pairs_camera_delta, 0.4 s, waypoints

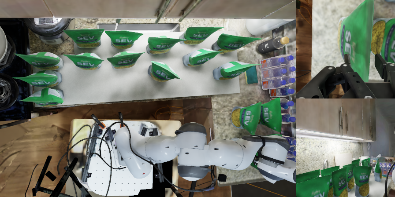R 602 313 1365, -5 0 100, 98 -18 5, 46. Camera 1520, 17 -2 -99

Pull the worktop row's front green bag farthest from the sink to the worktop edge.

position x=+1 y=+4 z=+9 rotation rx=+0.0 ry=+0.1 rz=-1.4 grip=-45
